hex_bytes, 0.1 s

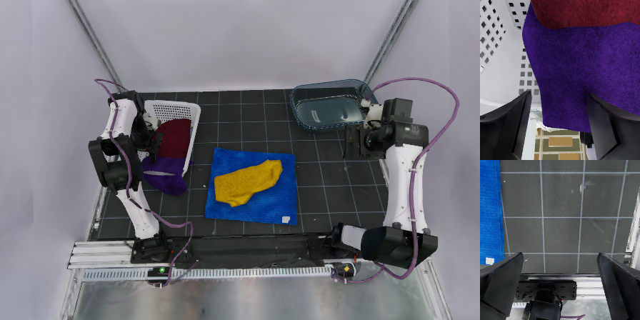R 369 714 425, -1 87 49, 100 -1 2, 86. L -361 837 480, -1 99 -16, 99 -1 -12, 63. Camera 954, -1 87 50, 100 1 0

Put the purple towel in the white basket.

8008008008008008000007FF8048057F47F87FCC44
